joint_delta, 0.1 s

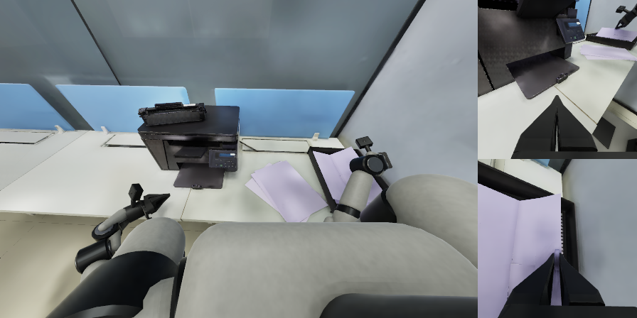R joints 9 2 34 -127 -68 50 -63, 473 -511 113, 57 -45 -69, -9 -87 49, 8. L joints 47 23 54 -122 28 2 -82, 336 352 67, 70 -67 -26, -69 -72 1, 0. Torso joints 583. Base. Camera 61 60 564, 70 0 -71, 0 -100 0

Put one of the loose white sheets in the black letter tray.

R488508540557552456537492
